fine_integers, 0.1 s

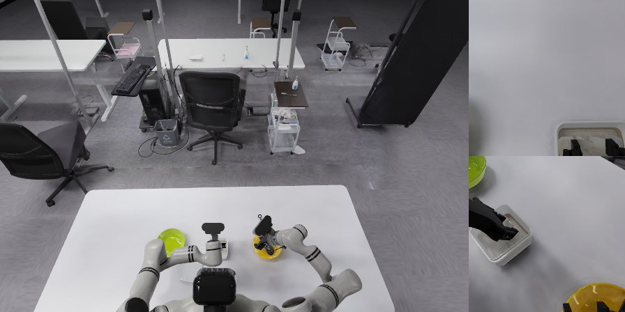R 350 -177 113, 27 33 -91, 77 -64 0, 36. L 359 29 54, 41 1 -91, 0 -100 -1, 36. Camera -74 -48 1248, 65 -1 -76, 0 -100 1
35007,-17697,11318,-26226,-12327,-5760,3594,35871,2878,5406,-30581,-6,-6576,3635

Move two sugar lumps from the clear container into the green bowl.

35007,-17695,11319,-26224,-12321,-5770,3646,36064,2784,3711,-30697,-47,-6403,3570
